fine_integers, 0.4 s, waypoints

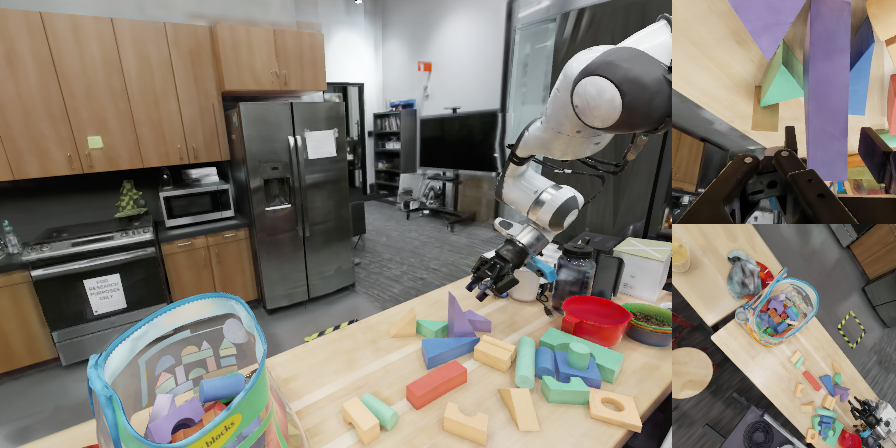R 488 -97 138, 35 61 -71, -88 48 -2, 50. Camera 59 635 585, 79 -55 -28, -59 -81 -7
48802,-9737,13784,-12429,20802,4875,5027

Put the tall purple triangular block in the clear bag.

47750,-9748,12972,-12305,20789,5073,4980
